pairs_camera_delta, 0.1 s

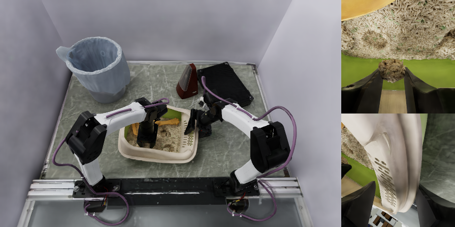R 100 96 949, -55 40 73, 83 35 43, 60. L -111 154 927, -6 60 80, 99 12 -1, 34. Camera 946, 2 -52 -86

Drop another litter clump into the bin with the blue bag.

R: position x=+0 y=+0 z=+0 rotation rx=-0.1 ry=+0.0 rz=+0.1 grip=-40 | L: position x=+1 y=-5 z=-14 rotation rx=-0.4 ry=+0.6 rz=-0.6 grip=-34
